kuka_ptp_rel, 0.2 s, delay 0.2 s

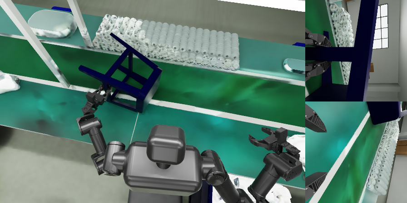R joints 30 -35 -76 -123 -9 48 94, 263 -548 226, 71 39 -59, 50 -87 2, 94. L joints -3 14 36 -122 6 35 -55, 509 389 221, 92 -38 -7, -39 -91 -11, 28. Camera -132 50 1244, 47 2 -88, 8 -100 2

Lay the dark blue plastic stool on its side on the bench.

L: PTP_REL {A1 -0.07, A2 0.01, A3 0.23, A4 -0.03, A5 0.01, A6 0.04, A7 -0.11}
L: GRIP(59.0)
